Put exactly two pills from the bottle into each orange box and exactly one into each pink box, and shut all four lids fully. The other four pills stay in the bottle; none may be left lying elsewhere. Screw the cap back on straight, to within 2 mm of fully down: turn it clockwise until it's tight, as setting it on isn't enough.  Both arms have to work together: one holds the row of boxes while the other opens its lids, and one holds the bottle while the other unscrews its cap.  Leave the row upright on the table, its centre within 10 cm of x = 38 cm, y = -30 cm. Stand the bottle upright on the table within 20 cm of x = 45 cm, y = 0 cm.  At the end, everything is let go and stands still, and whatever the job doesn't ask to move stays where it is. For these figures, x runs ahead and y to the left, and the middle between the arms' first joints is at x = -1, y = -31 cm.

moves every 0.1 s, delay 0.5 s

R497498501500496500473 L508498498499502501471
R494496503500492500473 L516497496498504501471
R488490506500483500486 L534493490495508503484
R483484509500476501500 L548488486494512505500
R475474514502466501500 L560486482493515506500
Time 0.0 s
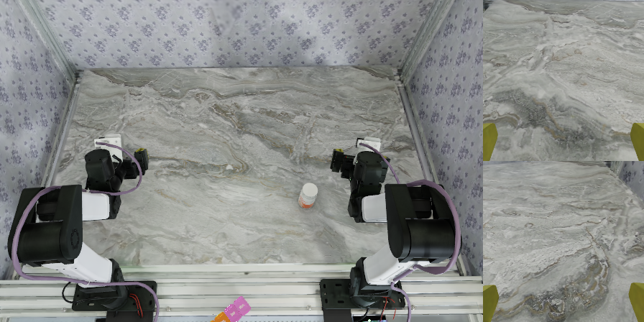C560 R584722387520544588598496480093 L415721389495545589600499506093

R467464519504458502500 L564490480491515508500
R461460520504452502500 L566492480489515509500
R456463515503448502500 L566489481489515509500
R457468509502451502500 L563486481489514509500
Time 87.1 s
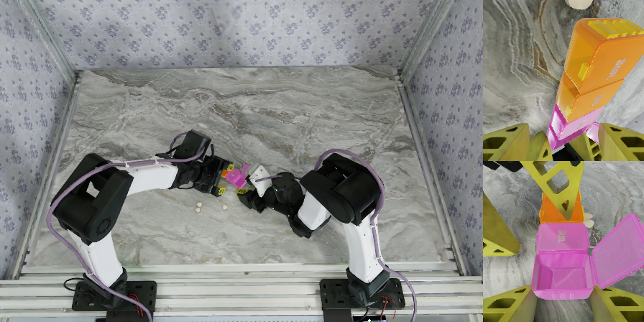C560 R501736369429541556562499579038 L492732372558577526535448578047

R498500499 L504492505
R498500499 L504487505
R498500499 L504482505
R498500499 L504478505
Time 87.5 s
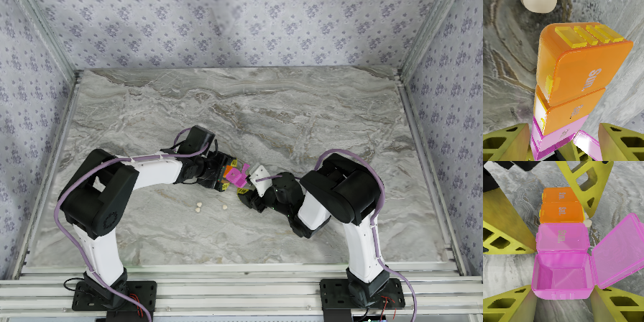C560 R501736370429542557563499578038 L494732375558577526535447578047

R498500499 L505475506502499498500
R498500499 L505472507503499498500
R498500499 L506470508504499497500
R498500499 L508470510504499497500
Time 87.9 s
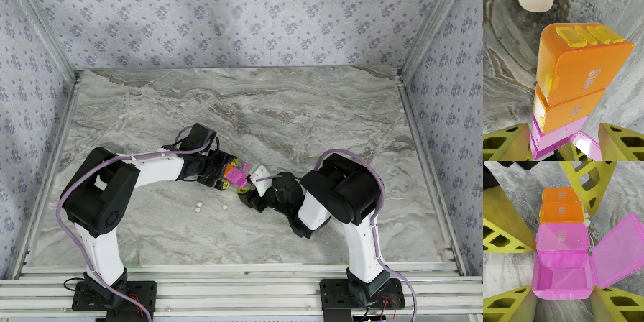C560 R501736370430542558563499578038 L494732375557579524536450579047

R498500499 L510470512505499497500
R498500499 L514474518506499496500
R498500499 L518478522506499496500
L517491520503499498500
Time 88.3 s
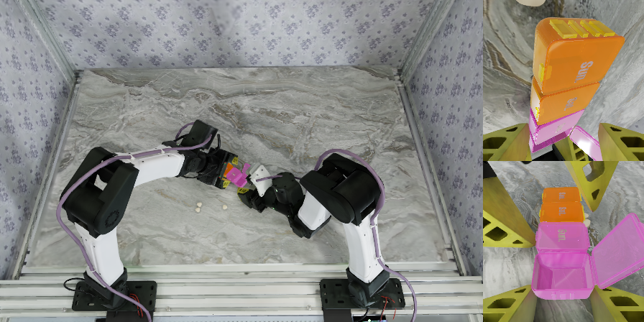C560 R501736370430542558563499577038 L494730375555580522536453580047

L515504516
L507502505
L500493496
L484486486
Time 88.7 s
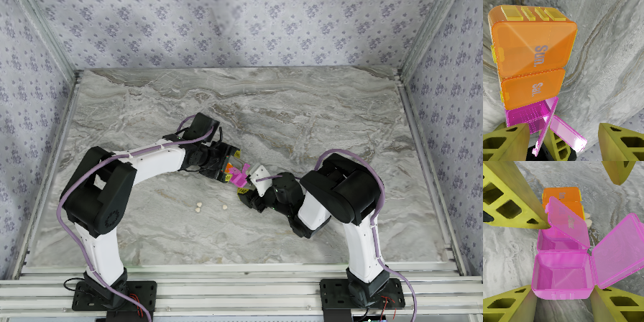C560 R501736370429541557563499578038 L497724379557578525535449579047

L471481481
L473480481
L465486477
L462496473
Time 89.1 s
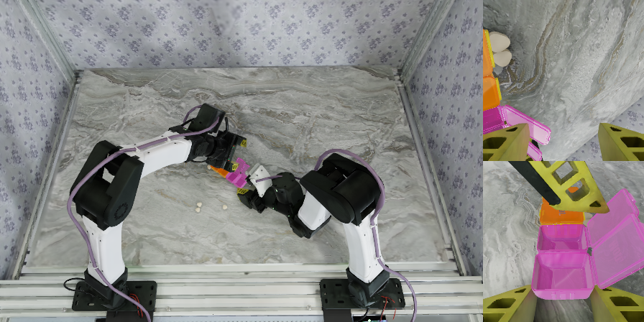C560 R501736369429541557562499578038 L501723386558577527535446577047

L467504473497501502500
L473506472
L479508469
L484515471
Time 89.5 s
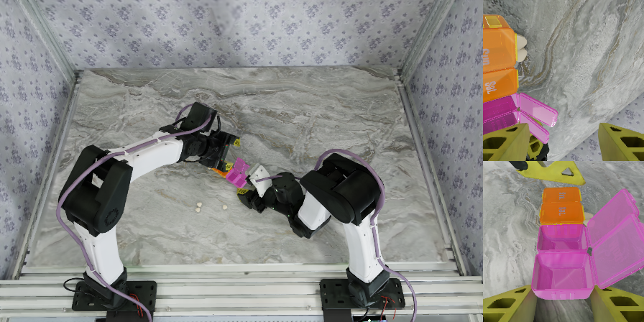C560 R501736369429541557562499579038 L496719384558576528533446577047

L488517481
L495510492
L498510497
L500511500
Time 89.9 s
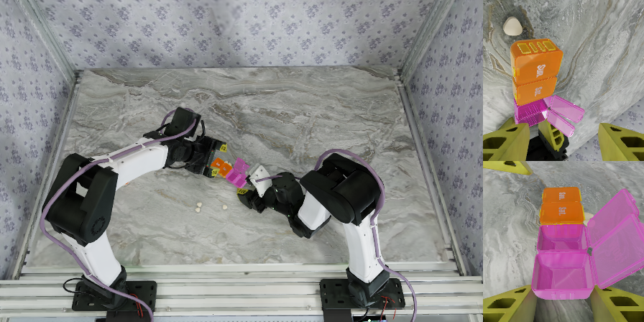C560 R501736369429541556562499579038 L486721378557578527534448579047

L500516499
L498518495
L498517495
L500513496
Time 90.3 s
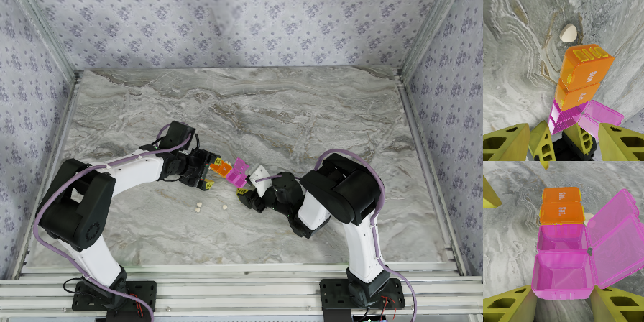C560 R501736369429541556562500579038 L483726373557578525535449579047

L501512498
L502511499
L504508501
L505505502
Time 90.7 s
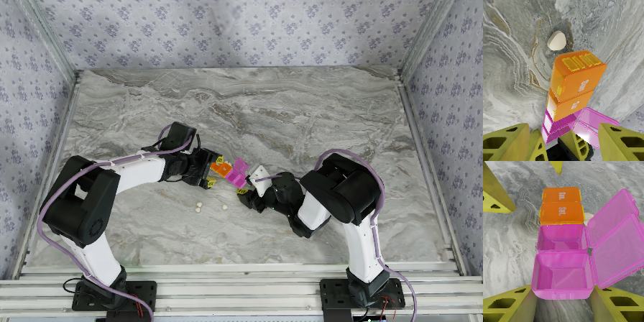C560 R501736369428541556562500579038 L484728375558577528534446577047

L505501502
L504499501
L503499500
L502500499
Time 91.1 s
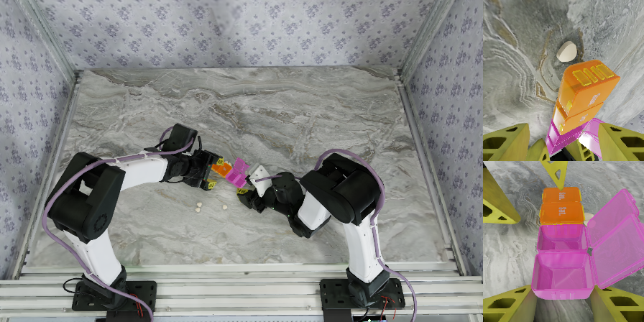C560 R501736369428542556562500579038 L484731375558577526535448578047

L502500498
L502500498
L502500498
L501501499
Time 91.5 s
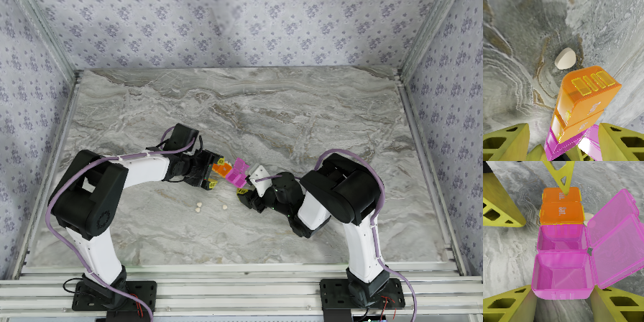C560 R501736369428542556562500579038 L485732376558577526535448578047

hold
L503501502
L506502505
L508501509
L508501510
L506499509
L505500507
L504496505
R499500498 L504493505
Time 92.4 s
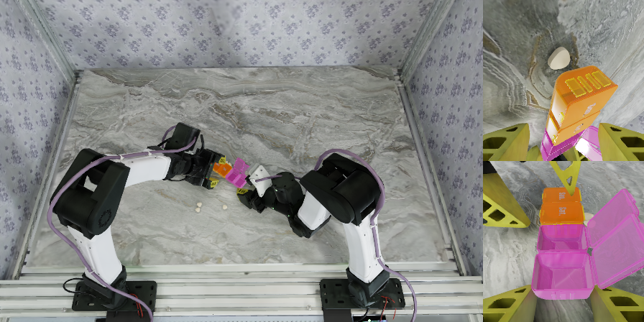C560 R501736369429542556562500579038 L486732377558577526534448578047

R499500497 L504488504
R499500497 L504483504
R499500497 L504479505
R498500497 L503476506
